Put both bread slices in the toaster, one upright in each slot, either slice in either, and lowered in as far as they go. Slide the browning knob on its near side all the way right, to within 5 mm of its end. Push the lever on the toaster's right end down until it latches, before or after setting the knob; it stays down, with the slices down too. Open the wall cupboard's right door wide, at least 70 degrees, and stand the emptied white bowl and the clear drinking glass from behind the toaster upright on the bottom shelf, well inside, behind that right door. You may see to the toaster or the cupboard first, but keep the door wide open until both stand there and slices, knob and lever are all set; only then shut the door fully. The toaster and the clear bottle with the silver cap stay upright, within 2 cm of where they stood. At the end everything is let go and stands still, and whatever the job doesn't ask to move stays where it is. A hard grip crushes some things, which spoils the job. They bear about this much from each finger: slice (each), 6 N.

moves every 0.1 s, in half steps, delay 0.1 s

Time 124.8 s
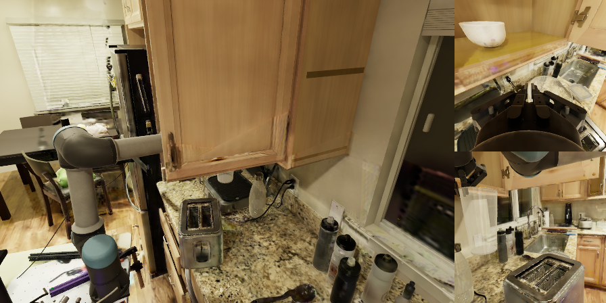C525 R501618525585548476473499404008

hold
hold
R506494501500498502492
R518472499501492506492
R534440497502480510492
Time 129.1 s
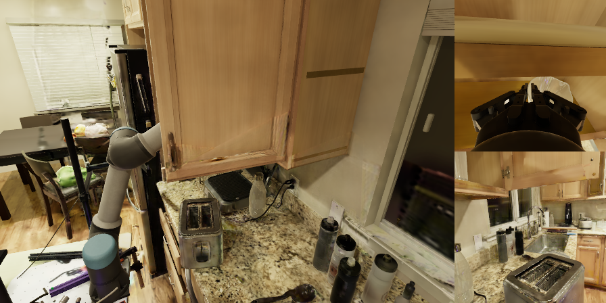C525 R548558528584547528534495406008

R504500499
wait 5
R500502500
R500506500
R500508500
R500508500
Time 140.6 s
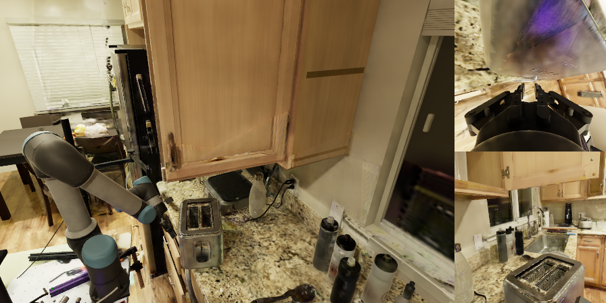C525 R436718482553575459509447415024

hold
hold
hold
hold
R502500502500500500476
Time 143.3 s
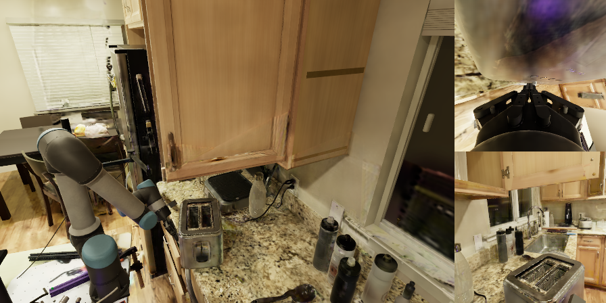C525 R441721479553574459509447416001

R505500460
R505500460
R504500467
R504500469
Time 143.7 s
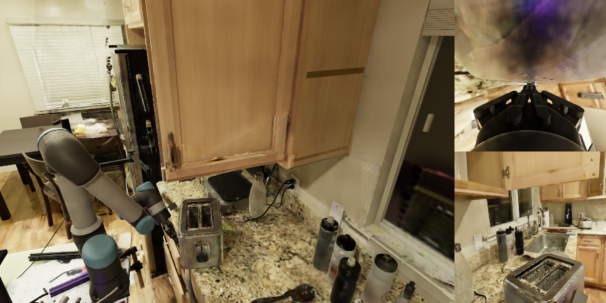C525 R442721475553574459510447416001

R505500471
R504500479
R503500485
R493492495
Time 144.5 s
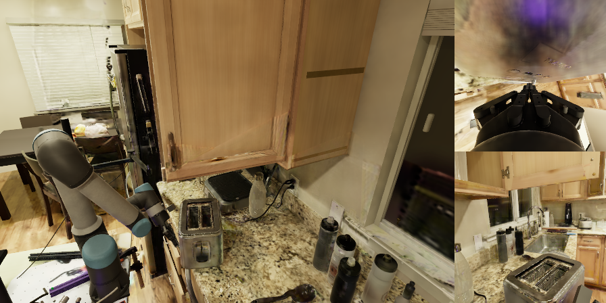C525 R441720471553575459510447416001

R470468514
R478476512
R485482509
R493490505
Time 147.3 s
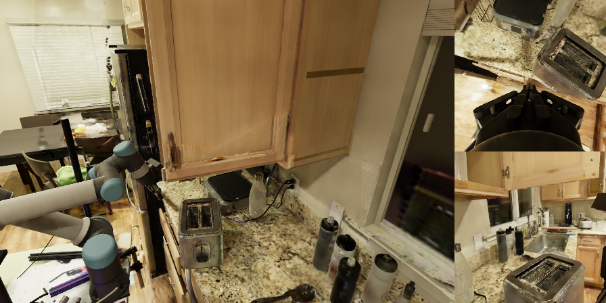C525 R422672496534592521567492426001

R491488504
R496494501
hold
hold
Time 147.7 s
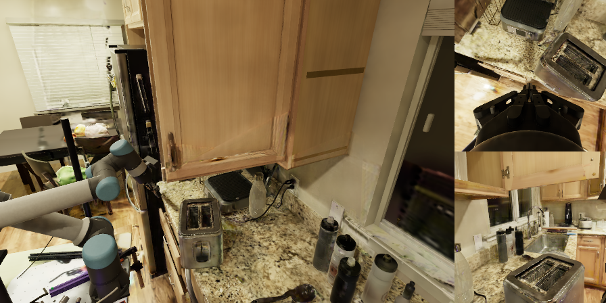C525 R420670496534591525569494428001

hold
R505502503498500502499
R516506509502496508499
R534514516503494516499
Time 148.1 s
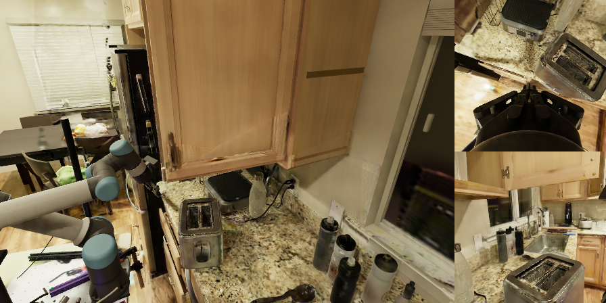C525 R420669497534591525570494429001

R558520525508490523499
R585524530516486530499
R616524533525484534499
R648522528535482536499
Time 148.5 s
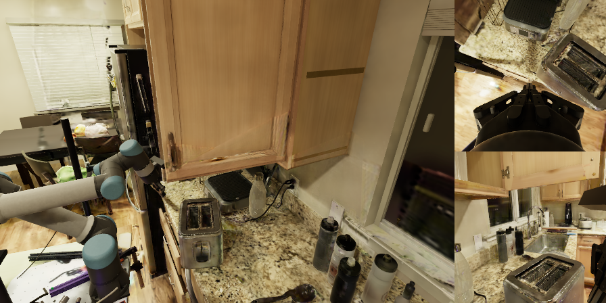C525 R426671499525592529573502431001

R680516514549484533499
R713506494562490527499
R740496464572496517499
R761486429580504505499
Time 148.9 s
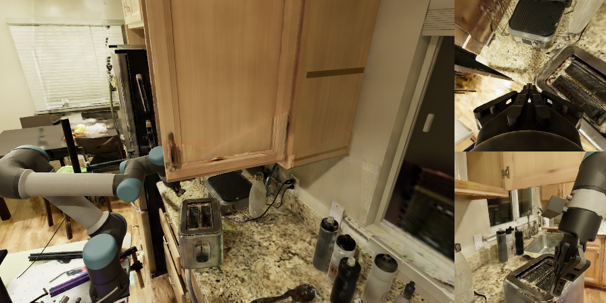C525 R446673502509588547575524439001

R707486432563508500499
R713480402563514490499
R713478371561522480499
R668482390548518483499
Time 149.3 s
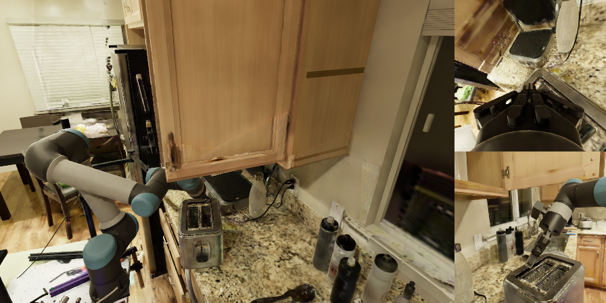C525 R473671494510571570574542447001

R673482363548524476499
R665482344548528472499
R659482331545532469499
R639486335539530470499
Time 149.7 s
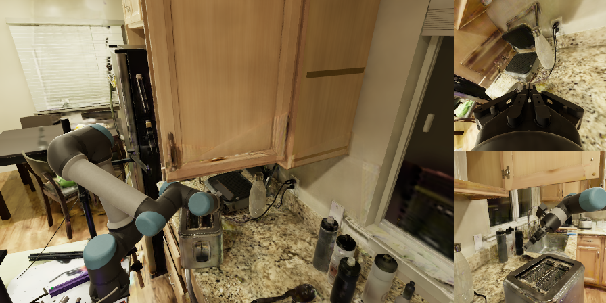C525 R495668478523553582573546450001

R606490365528526476499
R570496407519518484499
R540500443511510492499
R521502470506506497499
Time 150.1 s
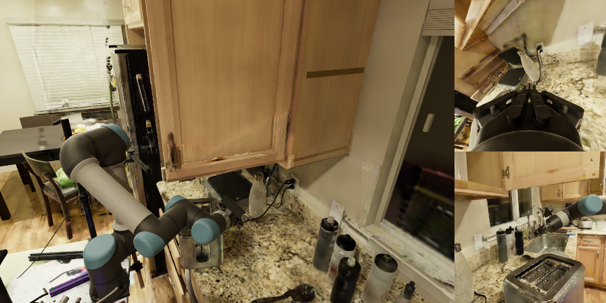C525 R509666462537539584573544448001

R510504486
R505504495
R502504498
R502504500
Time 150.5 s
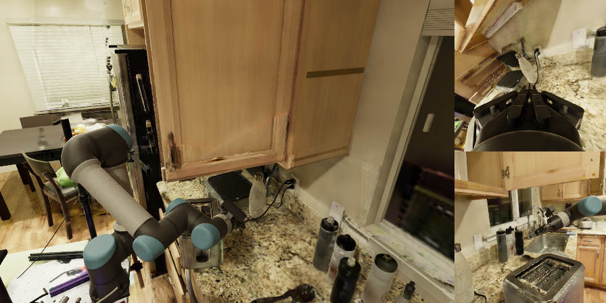C525 R510666459539537584572544447001

hold
hold
R502498498
R510486490495496497499
R522466477493492495499
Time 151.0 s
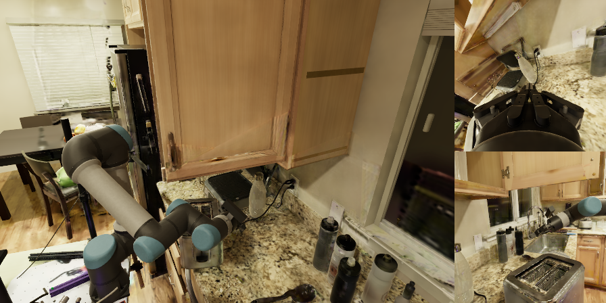C525 R511667459539537584572545447001

R536444463488488490499
R547418446483484487499
R553394435479480484499
R555372426474476481499
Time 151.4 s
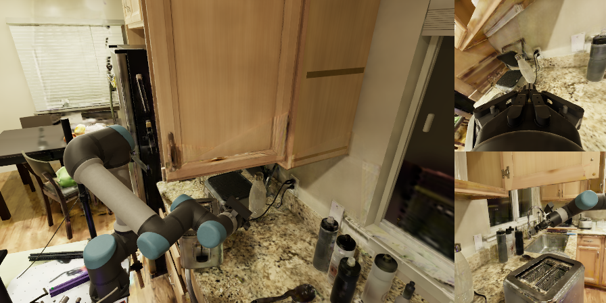C525 R515661455537539584576540448001

R550352423473472479499
R540336423471468477499
R526324426471464475499
R511318433473460475499
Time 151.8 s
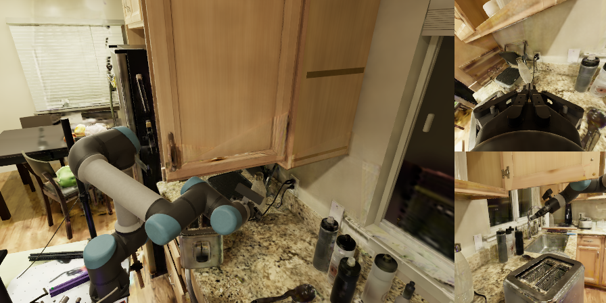C525 R521644446532545583584528453001

R495316442475458474499
R478320451477458476499
R462328462479458478499
R452340473482460479499
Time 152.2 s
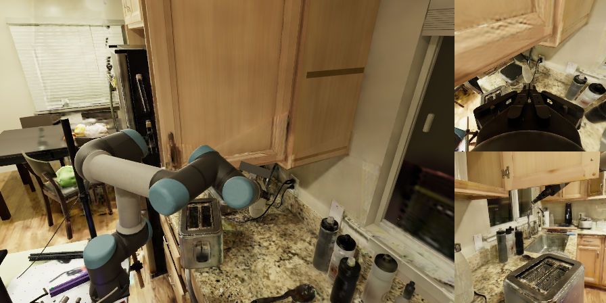C525 R522623438523552582593514466001

R446358482484462481499
R445380490488466482499
R450404495491472485499
R459430498494480489499
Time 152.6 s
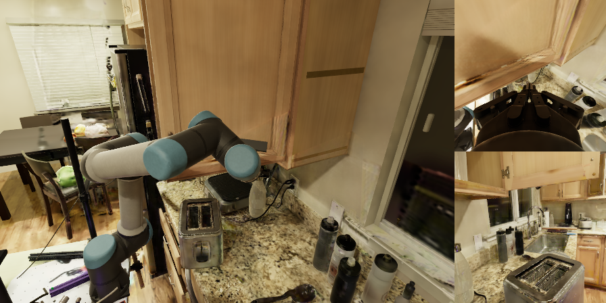C525 R516605435514556582598504480001

R471456499497488493499
R482474499497492496499
R490486500
R494494501
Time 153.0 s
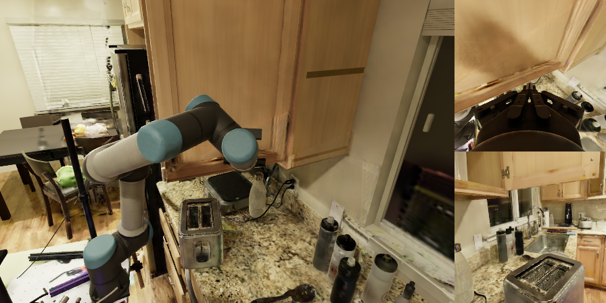C525 R513599435511557581599500486001

R496496501
hold
hold
hold
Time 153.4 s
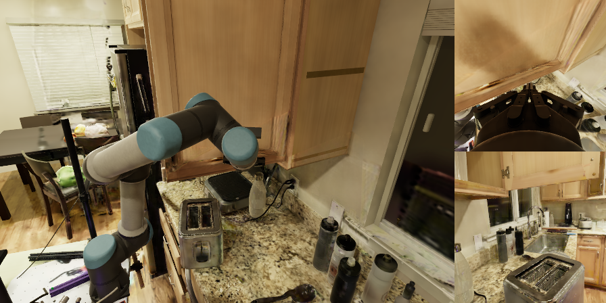C525 R512598435511557581599500487001

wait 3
R496500511
R492500524
R491500526
R486500535500504500499
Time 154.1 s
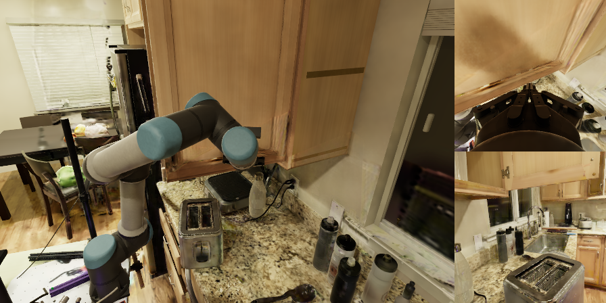C525 R512598436510557581599500487001

R485498538500508500499
R482498542500512500499
R480498545500514498499
R479498547500516498499
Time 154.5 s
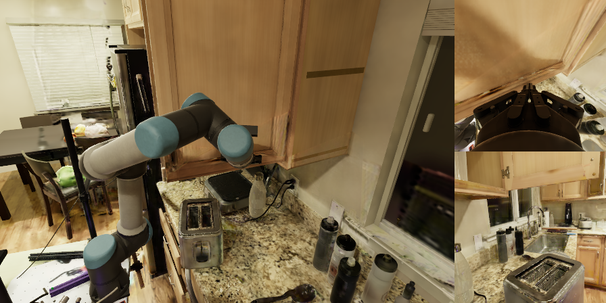C525 R510598440512557581599501485001

R479498549500516498499
R479498549500516500499
R481498550500516500499
R483498550500516500499
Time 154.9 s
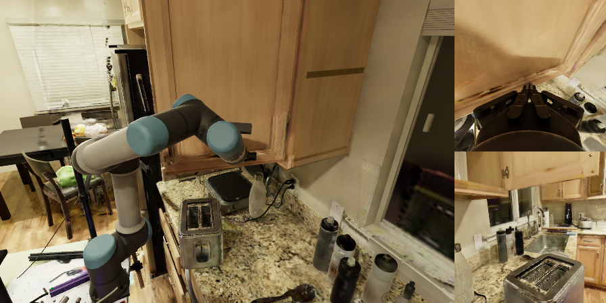C525 R508598445518558580598500478001

R486498552500516500499
R486498552500516500499
R488498551500516500499
R488498551500518498499
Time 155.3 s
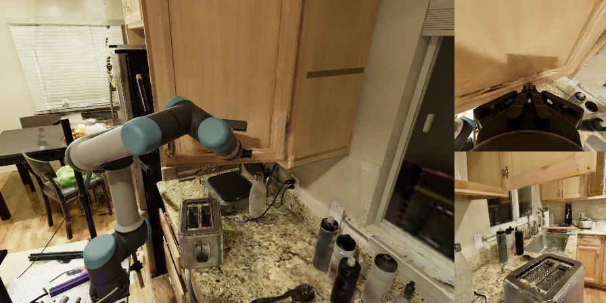C525 R507598451523558579596501472001

R490498543500514498499
R492498542500514498499
R494498544502514500499
R495498548502516500499
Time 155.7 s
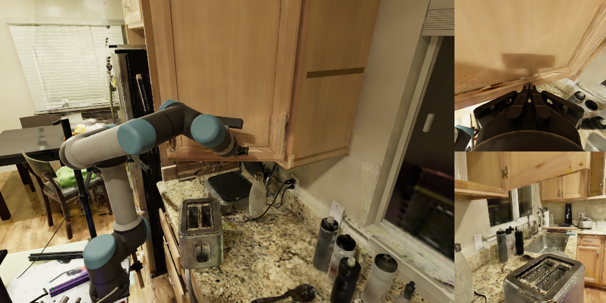C525 R506598456528558577594500466001

R495498550502516500499
R498498551500518500499
R498498553500518500499
R499498545500514500499
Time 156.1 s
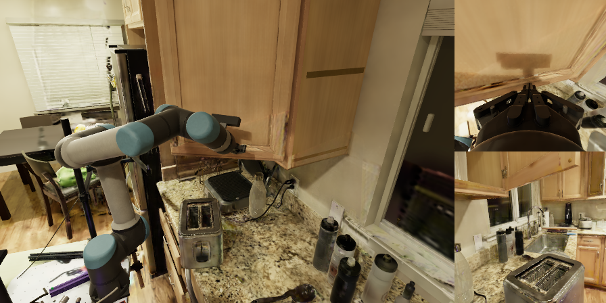C525 R506598461533558575592500460001

R500498545500514500499
R502498544500514498499
R505498546500514498499
R505498548500516498499
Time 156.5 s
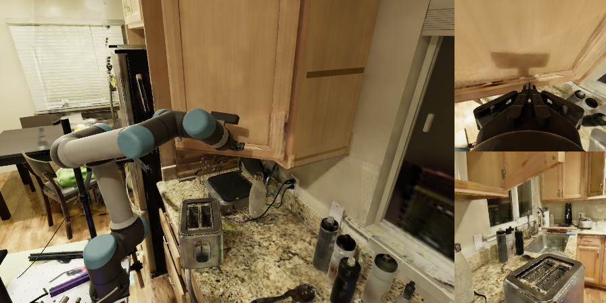C525 R506598467537558573589500454001

R506498550500516500499
R508498549502516500499
R506498544502514500499
R508498543502514500499
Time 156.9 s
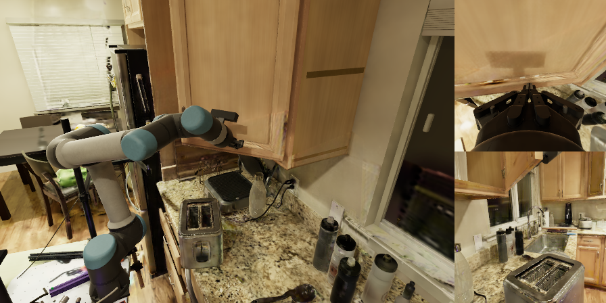C525 R507598472542558570586500448001

R510498543500514500499
R513498544500516500499
R515498546500516498499
R517498546500518498499
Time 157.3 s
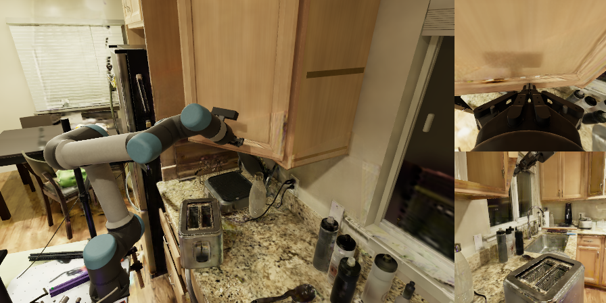C525 R509598477546558568582500443001

R517498546500518498499
R514500540500514500499
R515500538500514500499
R519502537500514500499
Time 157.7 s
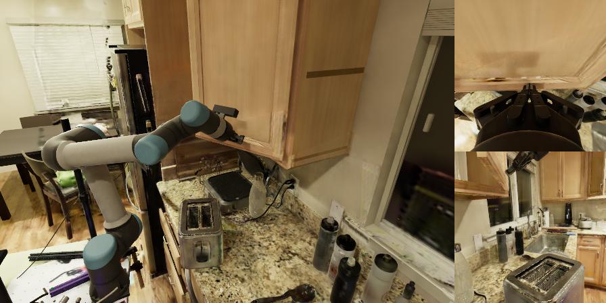C525 R511598482551558564578500438001

R524502538500516500499
R526502540502516500499
R526502538502516500499
R525502536502516500499
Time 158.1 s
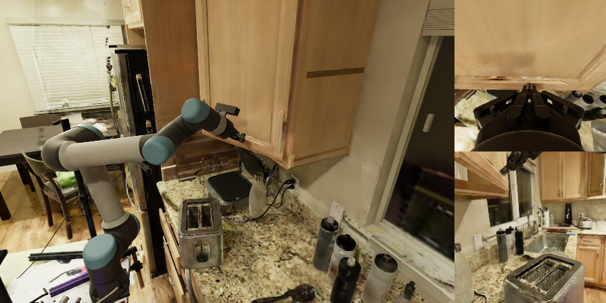C525 R514598486555558561574500433001

R523502532500514500499
R522502528500512500499
R521502526500512500499
R521502524500510500499
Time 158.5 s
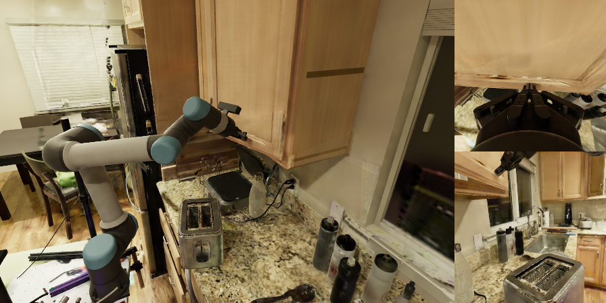C525 R516598490559557557570499429001

R519502523502508500499
R518502521502508500499
R516502517502508502499
R516502517500506502499
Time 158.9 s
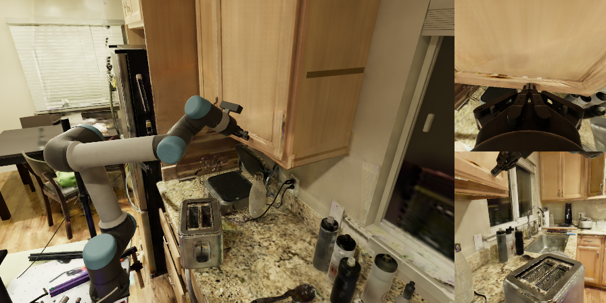C525 R519598492561557555567499426001

R513502516500506502499
R513502514
R511502512500504500499
R510502510
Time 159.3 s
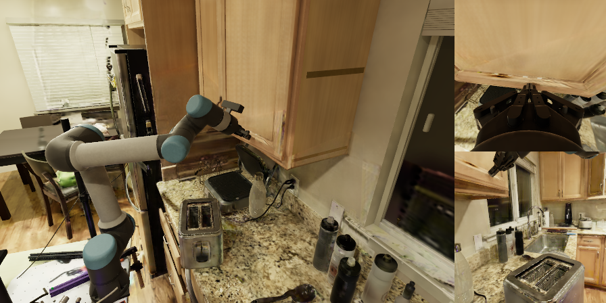C525 R520598494562558553565500424001

R508500511500504500499
R508500509
R508498509
R507498507500504500499
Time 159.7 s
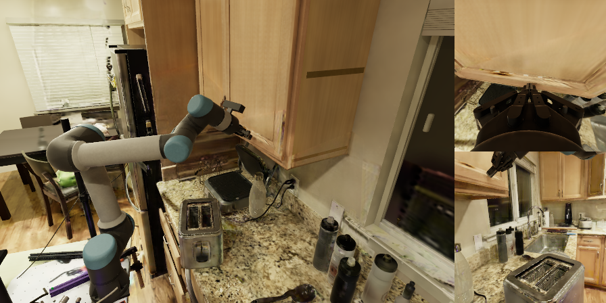C525 R521598495563558552564500423001

R507498507
R507498507
R505498507502504500499
R505498507
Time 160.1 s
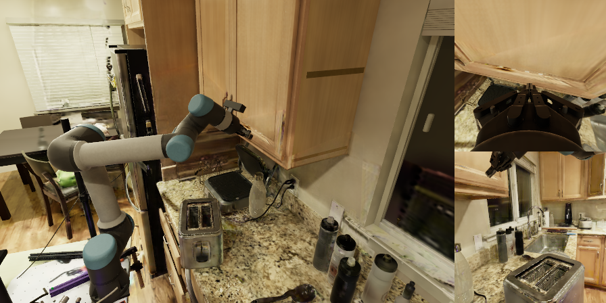C525 R522598496563558551563500422001

R505498507
R505498507500504498499
R507498507
R505498505
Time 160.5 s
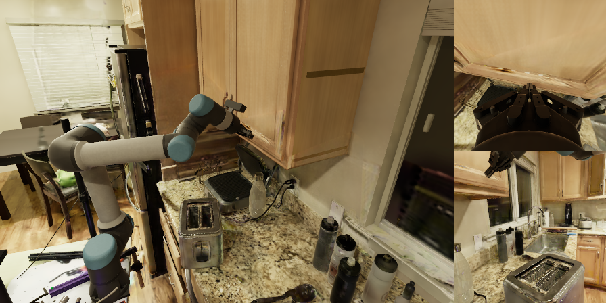C525 R523598497564558551562500422001

R505498503
hold
hold
hold
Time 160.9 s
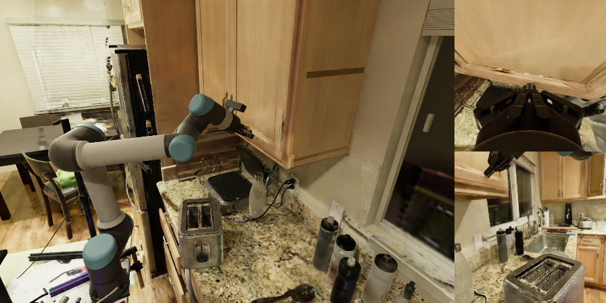C525 R524598497565558550561500421001

hold
R487494498502500500540
R477490496502500500540
R466486494500500500540
R458486492500500500540
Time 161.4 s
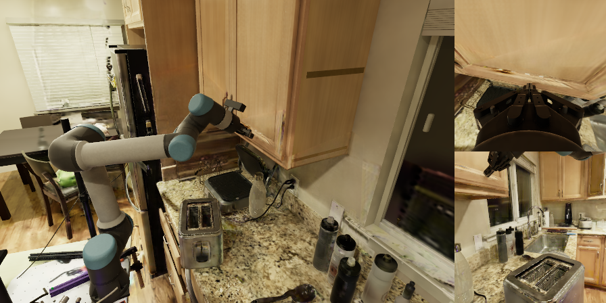C525 R523597497565557550561500421005

R453484491500500502540
R451484489500500502540
R451484489500500502540
R451484489500500500540
